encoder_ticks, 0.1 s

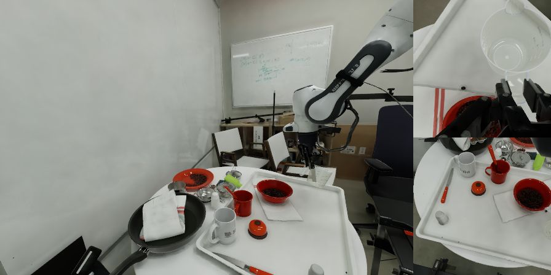R joints -40 10 12 -135 -15 139 -53, 418 -253 190, -13 -7 -99, -59 81 2, 24. Camera 406 559 528, 55 -80 -25, -83 -55 -7
1588,2161,2179,513,1879,3628,1440,24

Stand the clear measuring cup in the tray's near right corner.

1619,2226,2144,553,1753,3599,1549,0
